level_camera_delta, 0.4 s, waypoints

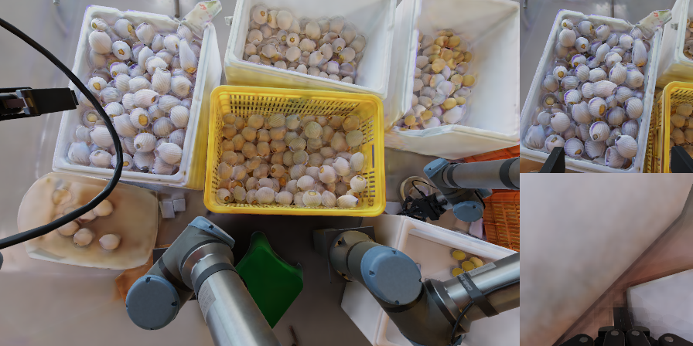R 673 1052 -61, -50 79 -36, -45 12 88, 0. L -307 350 149, -4 88 47, 100 -1 10, 88. Camera 1071, 4 99 12, 100 -4 0

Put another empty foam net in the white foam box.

R497499504501498500499 L500500500500500500501
